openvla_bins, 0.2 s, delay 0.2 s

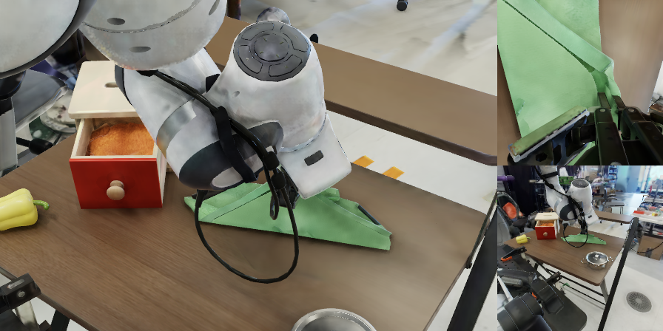R 70 21 909, 14 37 92, 27 -91 33, 9. Camera 594, 0 -80 -59

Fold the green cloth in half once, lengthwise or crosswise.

127 128 128 127 127 127 1
